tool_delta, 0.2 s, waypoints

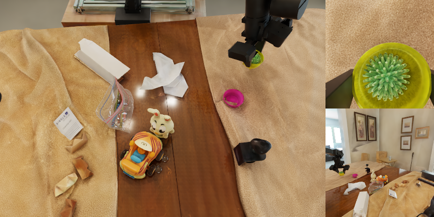R 275 512 435, 26 94 -21, -66 1 -75, 55. Camera 586, 0 89 45, 100 0 0

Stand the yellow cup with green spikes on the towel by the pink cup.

R513465524502500491496
